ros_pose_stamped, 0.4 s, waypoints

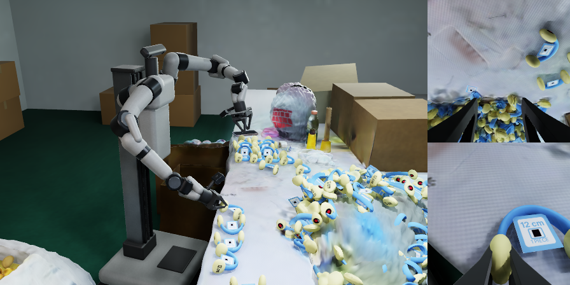R 431 -253 35, 57 59 -57, 74 -67 6, 13. L 418 94 256, 28 0 -96, 15 99 4, 43. Camera 881 -1586 820, -33 88 -34, 94 35 0
right_pose: {position: {x: 0.4310, y: -0.2532, z: 0.0350}, orientation: {x: -0.804, y: -0.373, z: -0.433, w: 0.166}}
right_gripper: {position: 0.0130}
left_pose: {position: {x: 0.4176, y: 0.0945, z: 0.2556}, orientation: {x: 0.078, y: 0.987, z: 0.009, w: 0.139}}
left_gripper: {position: 0.0434}

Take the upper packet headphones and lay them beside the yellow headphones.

right_pose: {position: {x: 0.4296, y: -0.2530, z: 0.0309}, orientation: {x: -0.804, y: -0.373, z: -0.433, w: 0.165}}
right_gripper: {position: 0.0439}
left_pose: {position: {x: 0.4177, y: 0.0944, z: 0.2557}, orientation: {x: 0.078, y: 0.987, z: 0.009, w: 0.139}}
left_gripper: {position: 0.0440}
